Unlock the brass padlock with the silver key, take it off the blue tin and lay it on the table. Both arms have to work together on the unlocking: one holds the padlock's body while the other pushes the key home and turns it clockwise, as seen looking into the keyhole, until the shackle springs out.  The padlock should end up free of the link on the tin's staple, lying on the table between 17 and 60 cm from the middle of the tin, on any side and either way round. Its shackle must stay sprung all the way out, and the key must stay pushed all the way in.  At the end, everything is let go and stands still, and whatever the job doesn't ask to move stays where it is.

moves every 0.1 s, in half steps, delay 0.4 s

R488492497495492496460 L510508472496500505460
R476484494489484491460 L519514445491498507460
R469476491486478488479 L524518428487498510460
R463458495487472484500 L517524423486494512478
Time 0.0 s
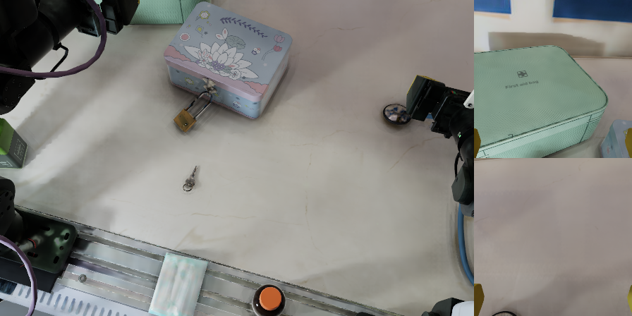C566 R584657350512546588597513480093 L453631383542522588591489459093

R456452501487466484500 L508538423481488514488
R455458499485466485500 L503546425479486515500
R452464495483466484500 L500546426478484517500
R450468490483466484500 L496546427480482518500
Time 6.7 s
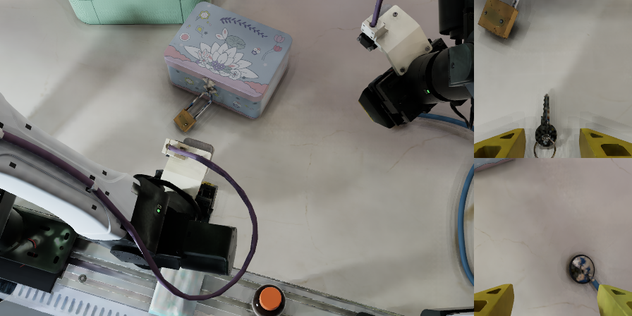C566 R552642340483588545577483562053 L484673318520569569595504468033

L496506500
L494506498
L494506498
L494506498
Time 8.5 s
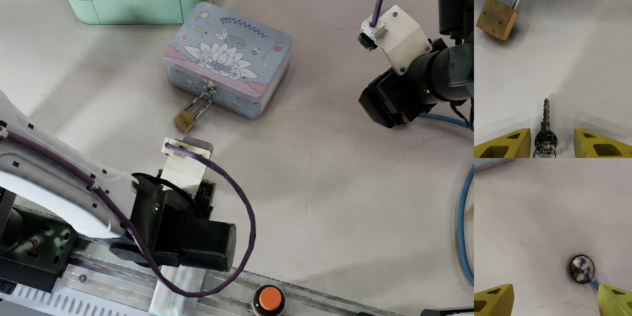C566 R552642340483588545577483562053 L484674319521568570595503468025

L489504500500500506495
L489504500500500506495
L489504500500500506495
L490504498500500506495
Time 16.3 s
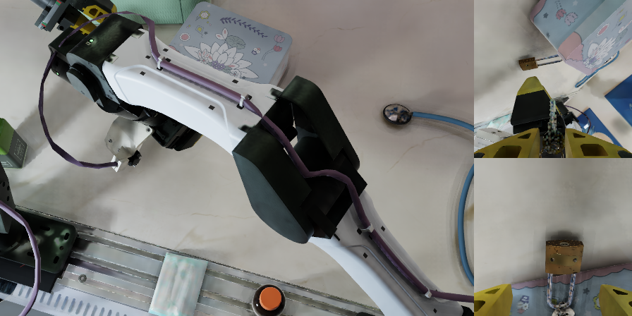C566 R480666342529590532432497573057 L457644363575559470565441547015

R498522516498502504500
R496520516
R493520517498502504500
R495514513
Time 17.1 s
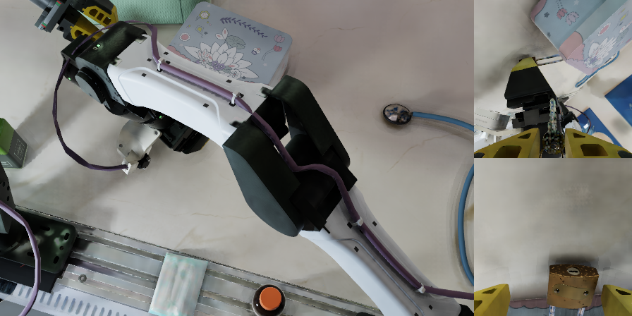C566 R482673344533590529431502572058 L457644363575559470565441547015

hold
R499502502500502504460
R499502502500502504460
R497502501500500504462
R498502499498500504472
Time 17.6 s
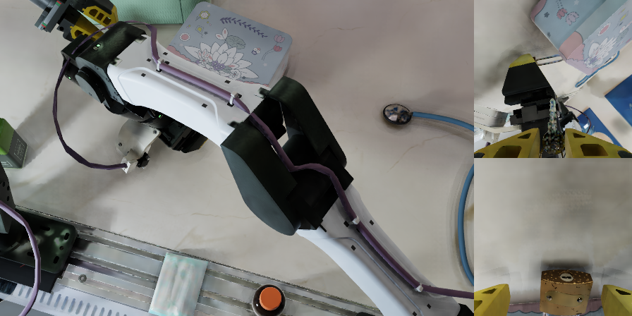C566 R481674345533590529431502572058 L457644363575559470565441547015

R498502499499500502472
R497500501501500503472
hold
hold
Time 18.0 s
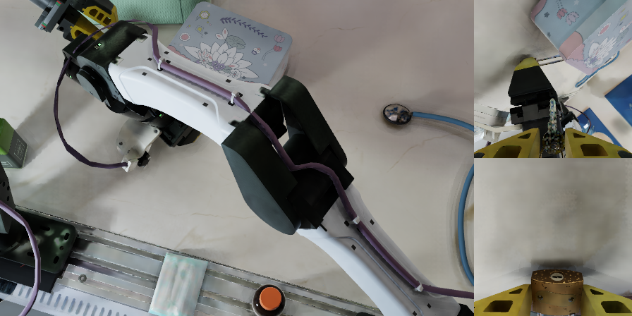C566 R482674345533590528431502573029 L457644363575559470565441547015

hold
hold
R495496502505504515490
R490492502510508528490
R484488506512512538490
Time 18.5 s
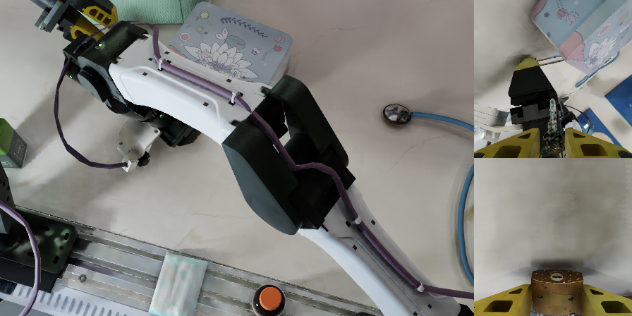C566 R482674345532590529431502573029 L457644363575559470565441547015

R476482510513514547490
R468478510515518552490
R463474511516518554490
R461472510515520556490
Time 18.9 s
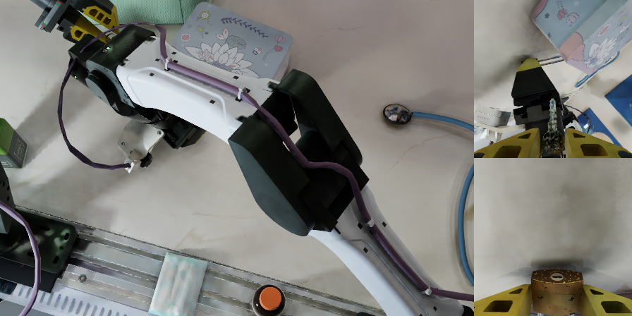C566 R483674345528591531432496573029 L457644363575559470565441547015

R461468510515518556490
R461466510515518558490
R462464508517518559490
R464462509517518559490
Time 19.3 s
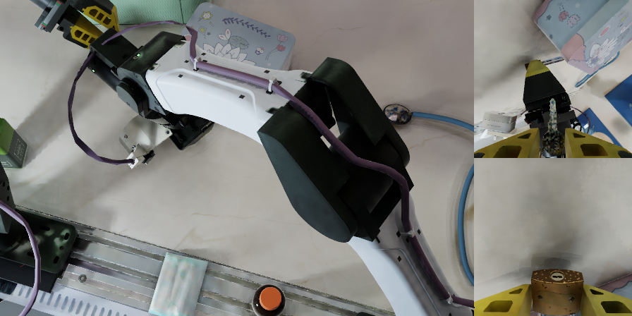C566 R482673345512592537439478576029 L457644363575559470565441547015

R464462509517518559490
R465460511516518561490
R467460512516518561490
R469460511516518561490
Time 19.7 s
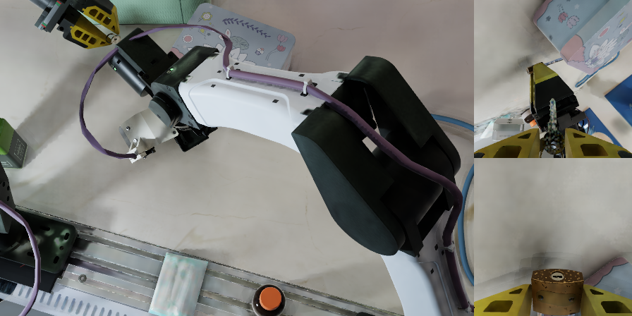C566 R481671346494590544452459577029 L457644363575559470565441547015

R471460512516518561490
R474460511514518560490
R476460512514518560490
R478460510514516560490
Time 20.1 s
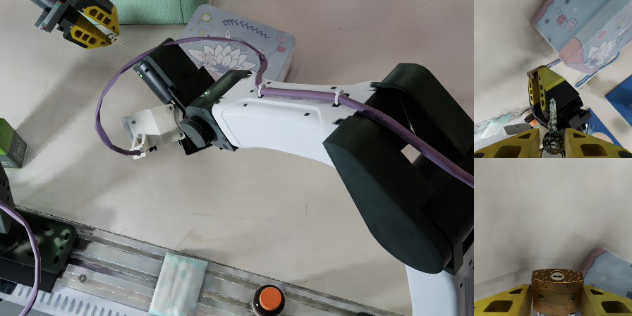C566 R480669346477582552469443576029 L457644363575559470565441547015

R480460511514516560490
R483460510514516560490
R485462511514518560490
R485462509514518560490 L513498475496500490500
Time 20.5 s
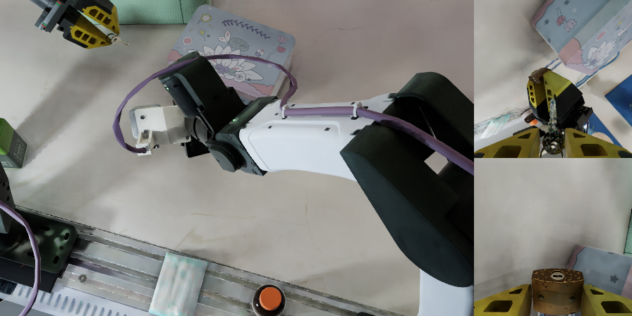C566 R480667347463570561489432572029 L457644363575559470565441547015

R486462512514516560490 L526494448492498482500
R486460514516516561490 L538490429492498473500
R485462515517516559490 L547482439497496466500
R486464514514512549490 L543480464500496470500
